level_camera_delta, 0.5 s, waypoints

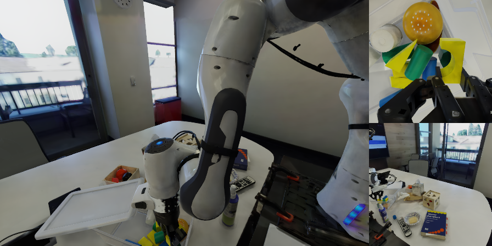R -55 518 301, 2 100 -1, 68 -2 -73, 30. Camera 603, -1 37 93, 100 2 0

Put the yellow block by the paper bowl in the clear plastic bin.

R488510502501502503470
